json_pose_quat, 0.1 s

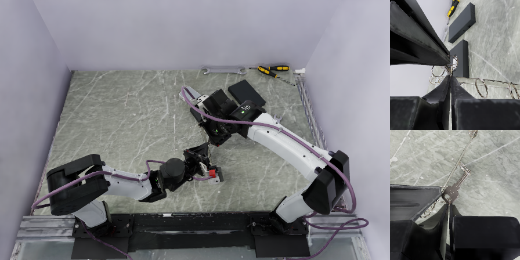R 243 -74 191, 35 31 -88, 66 -75 0, 3. L 231 -51 167, 65 -75 -9, -47 -32 -82, 2. Camera -178 11 957, 52 -3 -86, -2 -100 2
{"right": {"position": [0.243, -0.074, 0.191], "rotation": [0.085, -0.907, -0.344, -0.227], "gripper": 0.003}, "left": {"position": [0.231, -0.051, 0.167], "rotation": [0.039, -0.452, 0.583, -0.674], "gripper": 0.002}}

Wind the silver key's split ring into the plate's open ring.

{"right": {"position": [0.246, -0.072, 0.188], "rotation": [0.076, -0.914, -0.347, -0.194], "gripper": 0.000}, "left": {"position": [0.232, -0.050, 0.173], "rotation": [0.119, -0.384, 0.627, -0.668], "gripper": 0.000}}
